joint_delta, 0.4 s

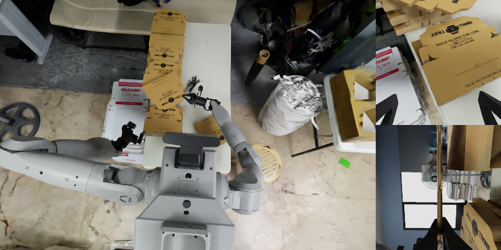R joints -21 -22 41 74 -108 -45 17, 597 63 180, 26 97 0, 1 0 -100, 6. L joints -34 105 -29 -132 71 -21 -25, 337 323 212, 72 -33 -60, -41 -91 1, 90. Camera -5 6 1470, 30 1 -95, 8 -100 1

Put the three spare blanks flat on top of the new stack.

R532436549586474518503494 L500500500500500500500501
